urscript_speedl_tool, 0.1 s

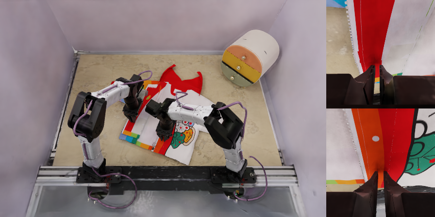R 7 937 322, 2 100 -1, 94 -2 -35, 7. L -150 932 420, 7 100 -4, 94 -8 -33, 8. Camera 971, 0 89 46, 100 0 0

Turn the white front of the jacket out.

speedl(in_tool([0.000, 0.000, 0.000, 0.00, 0.00, 0.00]), a=5) # right
rq_move(255) # right
speedl(in_tool([0.010, 0.003, 0.000, 0.00, 0.00, 0.00]), a=5) # left
rq_move(255) # left
